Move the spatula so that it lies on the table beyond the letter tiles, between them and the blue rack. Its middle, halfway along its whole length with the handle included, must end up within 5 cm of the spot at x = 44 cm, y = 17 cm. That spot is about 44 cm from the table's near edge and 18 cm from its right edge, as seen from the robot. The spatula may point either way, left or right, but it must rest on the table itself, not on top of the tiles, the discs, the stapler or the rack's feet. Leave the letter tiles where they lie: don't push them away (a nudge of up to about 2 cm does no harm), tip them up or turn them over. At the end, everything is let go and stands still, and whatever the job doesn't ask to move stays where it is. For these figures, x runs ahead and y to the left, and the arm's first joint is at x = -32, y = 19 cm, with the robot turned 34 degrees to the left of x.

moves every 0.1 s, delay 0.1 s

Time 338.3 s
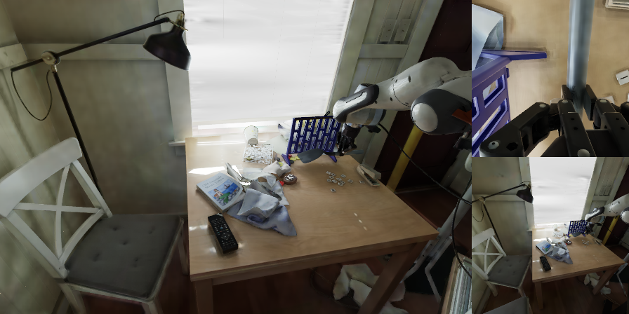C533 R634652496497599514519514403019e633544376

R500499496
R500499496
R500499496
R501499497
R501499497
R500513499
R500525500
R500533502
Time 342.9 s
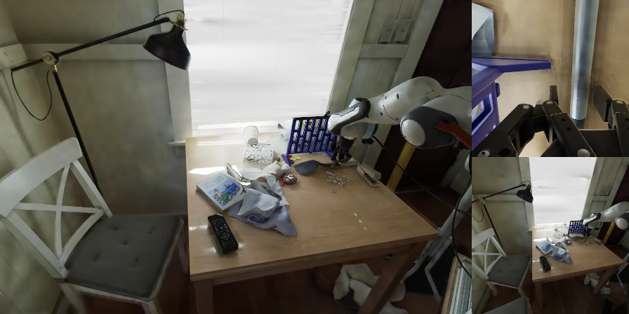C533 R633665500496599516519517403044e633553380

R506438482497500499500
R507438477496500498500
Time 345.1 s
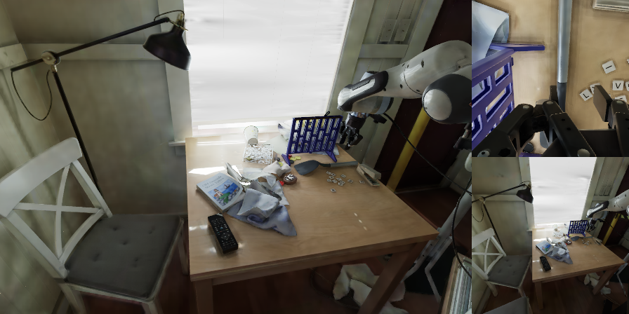C533 R635639493497599514520514403044e633535371

hold
hold
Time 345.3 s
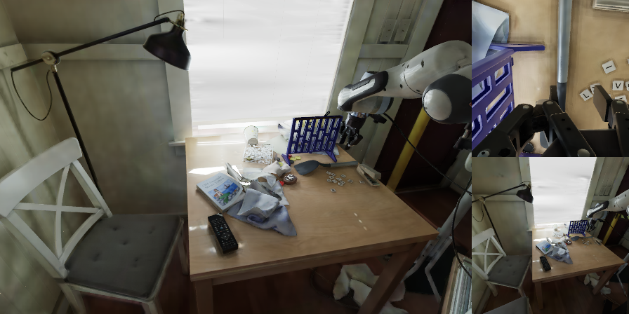C533 R635639493497599514520514403044e633535371

hold
hold
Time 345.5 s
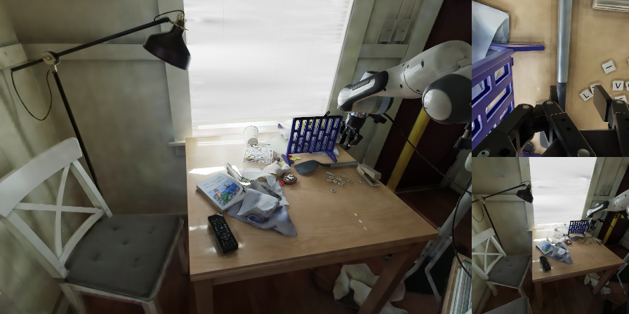C533 R635639493497599514520514403044e633535371

hold
hold
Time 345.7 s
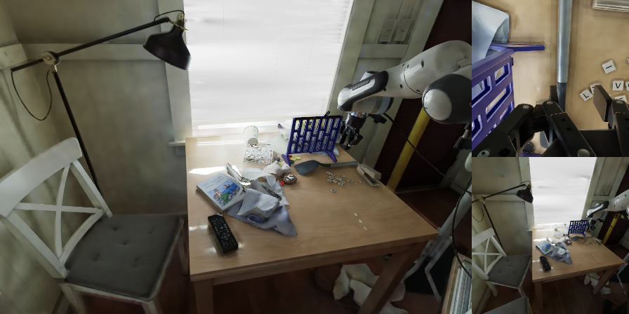C533 R635639493497599514520514403044e633535371

hold
hold
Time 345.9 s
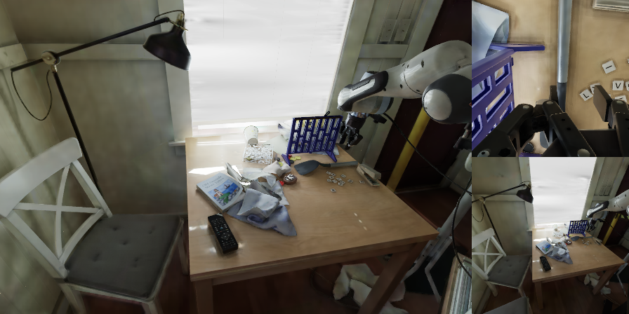C533 R635639493497599514520514403044e633535371

done
